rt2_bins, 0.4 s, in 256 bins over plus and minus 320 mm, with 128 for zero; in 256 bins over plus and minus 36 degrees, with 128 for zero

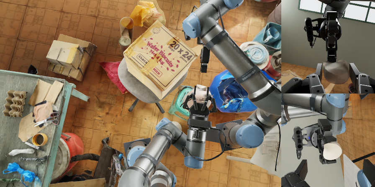R 320 -57 1245, -92 24 -31, 24 -29 -93, 87. L 257 -39 1229, 94 -33 5, -33 -92 20, 46. Camera 148 244 2105, 16 -3 -99, -20 -98 0

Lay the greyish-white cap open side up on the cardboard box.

0 111 133 123 128 128 128 1 128 128 128 128 128 128 237
